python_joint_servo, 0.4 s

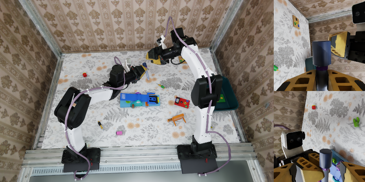R joints 8 123 119 -59 -54 14, 455 -82 240, 11 84 -52, 24 -53 -81, 56. L joints -36 109 62 39 24 -75, 414 -49 199, 53 -84 -15, -8 -22 97, 12. Camera -138 -9 939, 49 1 -87, -3 -100 -2
right.servo_j([0.145, 2.141, 2.069, -1.025, -0.950, 0.251])
right.gripper.move(0.056)
left.servo_j([-0.630, 1.904, 1.077, 0.674, 0.426, -1.304])
left.gripper.move(0.012)

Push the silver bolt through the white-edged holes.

left.servo_j([-0.627, 1.900, 1.076, 0.718, 0.429, -1.307])
left.gripper.move(0.000)
